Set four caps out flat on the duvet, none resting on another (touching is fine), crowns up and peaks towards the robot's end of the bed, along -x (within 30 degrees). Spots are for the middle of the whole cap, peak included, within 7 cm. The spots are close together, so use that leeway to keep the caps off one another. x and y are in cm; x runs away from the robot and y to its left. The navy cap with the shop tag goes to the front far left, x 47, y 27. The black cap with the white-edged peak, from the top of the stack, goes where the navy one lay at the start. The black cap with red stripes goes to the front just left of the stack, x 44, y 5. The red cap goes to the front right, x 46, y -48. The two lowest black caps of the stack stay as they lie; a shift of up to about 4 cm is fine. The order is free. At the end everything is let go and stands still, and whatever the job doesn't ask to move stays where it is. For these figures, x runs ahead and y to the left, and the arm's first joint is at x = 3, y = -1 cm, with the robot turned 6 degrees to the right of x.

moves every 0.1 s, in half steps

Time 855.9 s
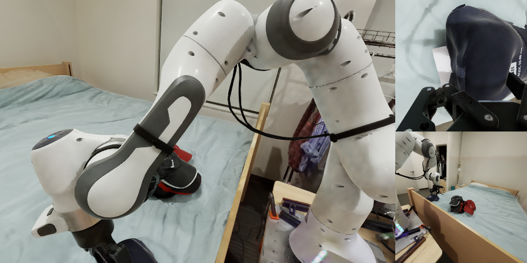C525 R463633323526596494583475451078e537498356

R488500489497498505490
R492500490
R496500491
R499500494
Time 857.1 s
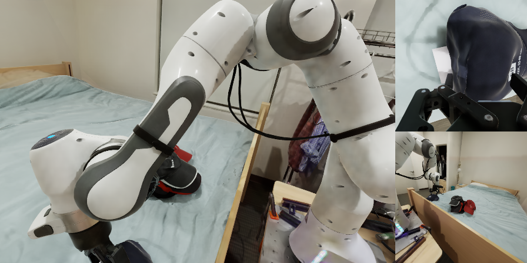C525 R461633321523597494585477452087e537498356

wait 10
R493464503
R484428507
R487404532505512503500
R497390556511520504500
R514390580517532507500
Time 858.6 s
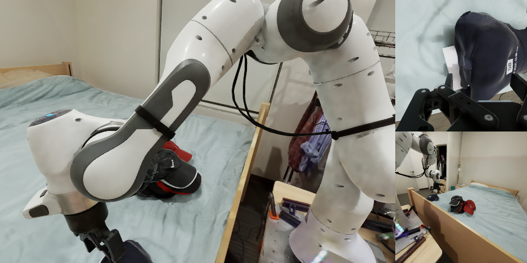C525 R457623326519598495583481448087e541493356

R532398594520542510500
R544414597520544510500
R546426595520544510500
R540442575516538509500
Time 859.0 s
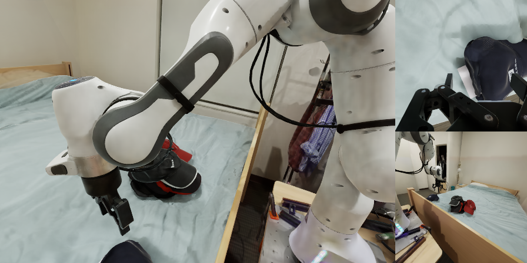C525 R459612338514599500575490434087e551484356

R538452575516538511500
R536458577516538513500
R531464569514534511500
R531468578516536511500
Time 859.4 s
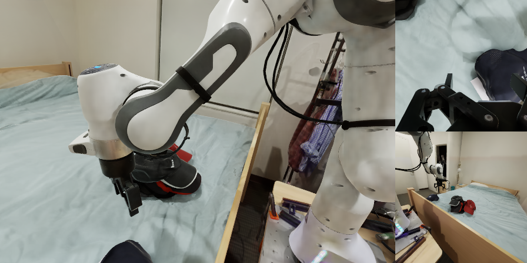C525 R464607351509599506562499422087e559479354

R530470586518536514500
R527474581518534514500
R530476586518534514500
R531476590520536514500
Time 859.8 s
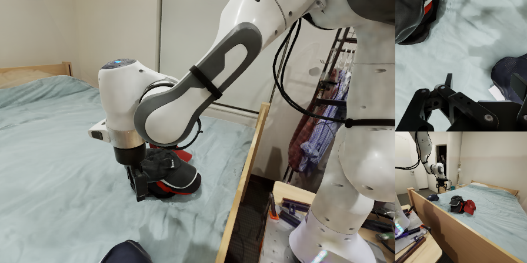C525 R466605363504599512550508414087e564476353

R528478583518532512500
R528476585518534512500
R527476587518536514500
R525476580518534514500
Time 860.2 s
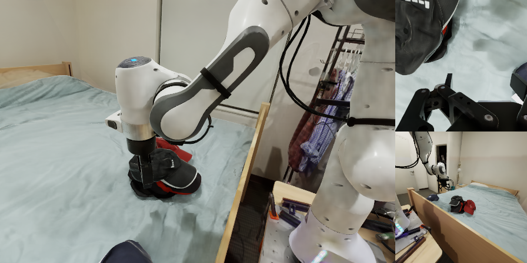C525 R470603376501598519535518408087e568474354

R526478585518534514500
R526478583518534514500
R523478578516532513500
R519480557512524511500
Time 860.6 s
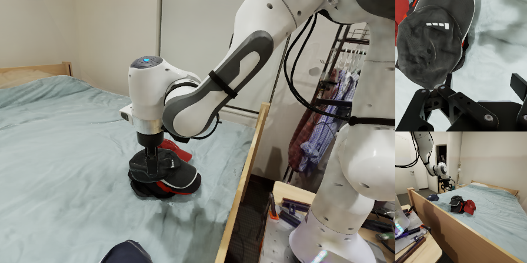C525 R472602387499596526521526406087e570474354

R517482546511520508500
R514482542511520508500
R513482539509518508500
R511484537509518508500
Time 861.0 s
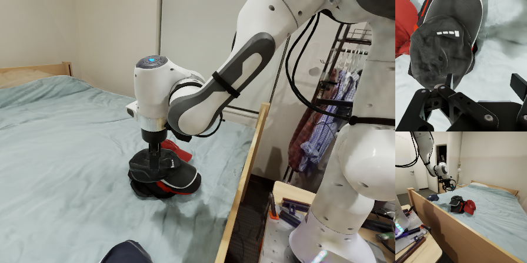C525 R474601393499595530514530405087e572473354

R512484533507516505500
R510486531507514505500
R509486528507512505500
R509486526507512505500
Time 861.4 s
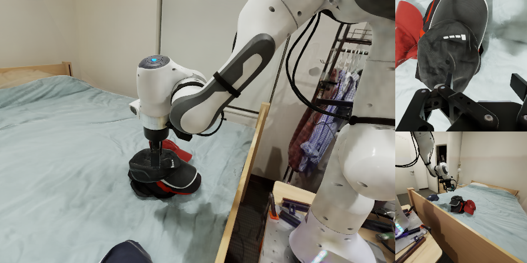C525 R475600397499595532509532406087e572473355

R509486526507512505500
R508486522507512505500
R507486516505510505500
R506486511503508505500
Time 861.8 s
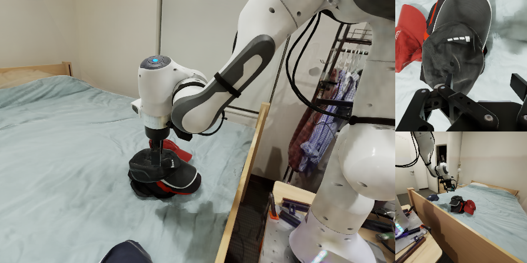C525 R475600399499594533506533406087e572473355

R506488509504506503500
R507488507504506503500
R507488507504506503500
R505488507
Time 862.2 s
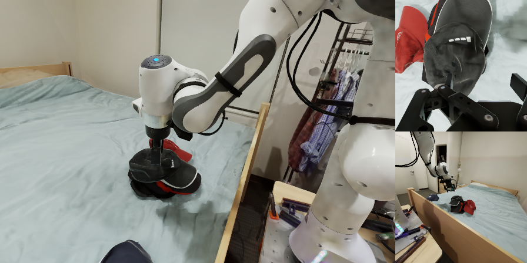C525 R475599399498594534504534406087e573473355

R505492505
R504496501
hold
hold
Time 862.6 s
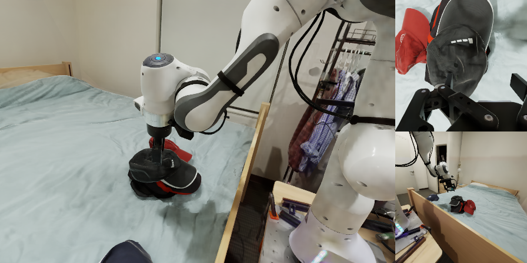C525 R476598400498594535503535406087e574472354

hold
hold
hold
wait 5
R488528510502500498500
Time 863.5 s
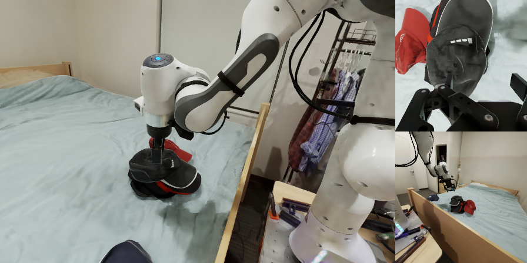C525 R476598400498594535503535406087e574472354

R478554518505498497500
R476554518
R465568520
R459568522500500498500
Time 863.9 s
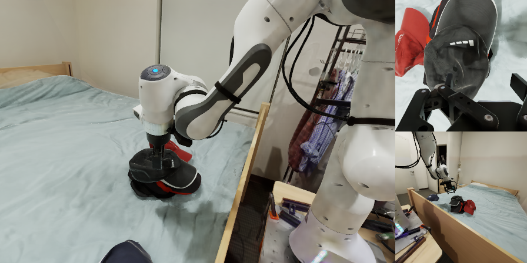C525 R476604401500593537504537407087e569474357

R459562522
R463558521
R467552520
R472544519500498500500
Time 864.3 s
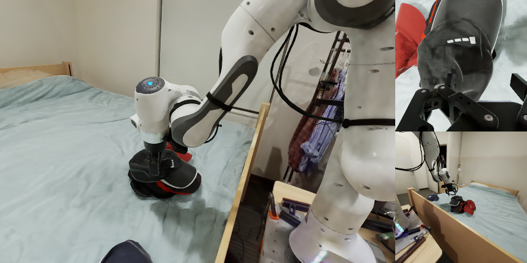C525 R474612404501593538505538407087e563478361

R474534515
R475528513
R477526512
R479524512
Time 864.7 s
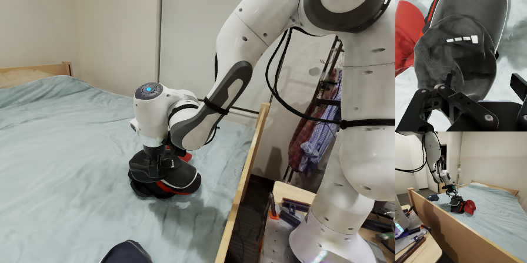C525 R473616406501592538506538408087e560480362

R480526510
R480526510
R480524510
R480520508
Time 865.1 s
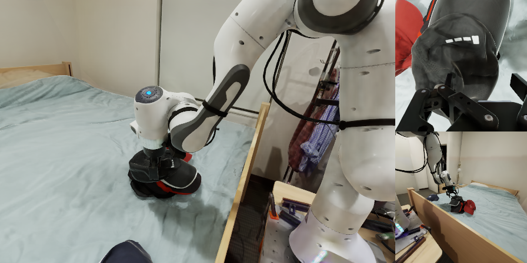C525 R473619407501592538506538408087e558481363

R480514506
R481510504
R481508504
R483508505
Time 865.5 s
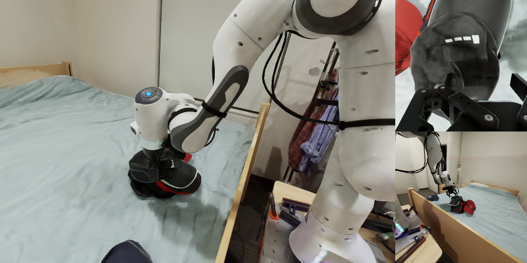C525 R473619407501592538506538408087e558482364

R483508505
R485508503
R489508502
R494504501
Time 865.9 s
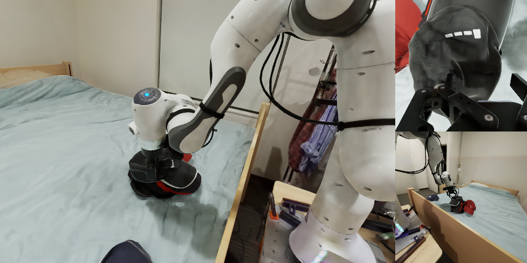C525 R471620407501593538505538408087e556483364

hold
hold
hold
hold
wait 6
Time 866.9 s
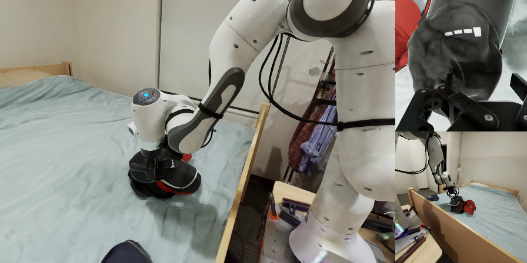C525 R470620408500593538505538407087e556483365

R502498500500500500460
R502498500500500500460
R502498500500500500460
R502498500500500500460
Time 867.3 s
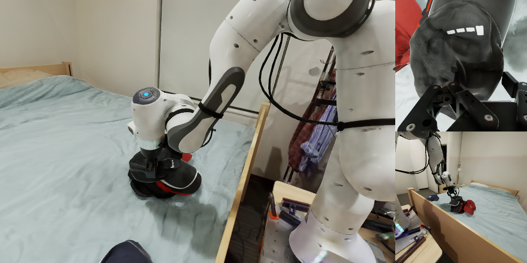C525 R470620408500593538505538408066e556483365

R507502497500502500460
R507504497500502500460
R507504497500502500460
R507504497
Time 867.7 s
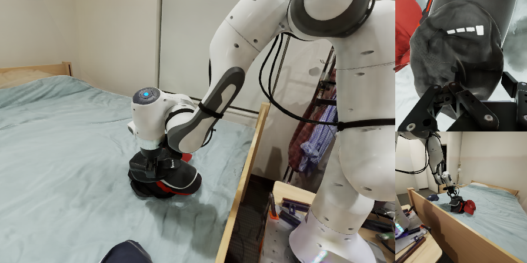C525 R470620408500592538505538408066e556483365

R507504497
R507504497
R507504497
R507504497
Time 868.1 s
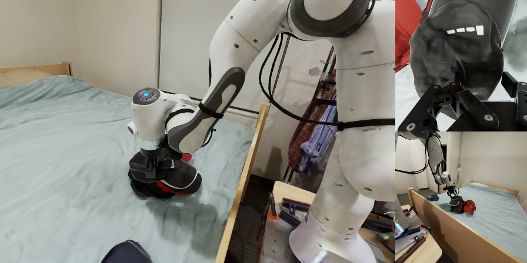C525 R470620408500592538505538408065e556483364

R507504497
R506504499
R506502499
R506502499
R506504499
R504504499
R504504499
R504504499
R504504499
R504504499
R504502499
R504502499
R502502498
R502502500
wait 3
R502482500
R502462500
